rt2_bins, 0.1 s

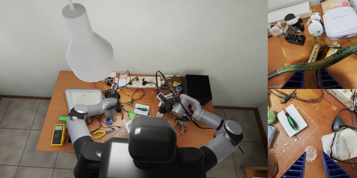R 389 -146 136, 31 32 -89, 71 -70 0, 35. L 544 237 17, 75 11 -65, -4 -98 -22, 25. Camera -20 29 1246, 44 3 -90, 6 -100 0

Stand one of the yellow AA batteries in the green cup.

0 128 128 128 128 128 128 166 129 128 128 129 127 128 207
